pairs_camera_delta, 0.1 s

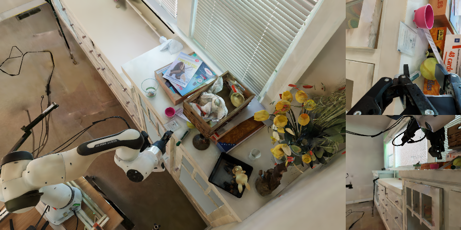R -19 108 1255, 39 -39 83, 39 -75 -53, 44. Camera 1245, 0 -45 -89

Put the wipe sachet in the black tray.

position x=-9 y=-2 z=+1 rotation rx=+1.3 ry=-2.0 rz=-0.6 grip=+1
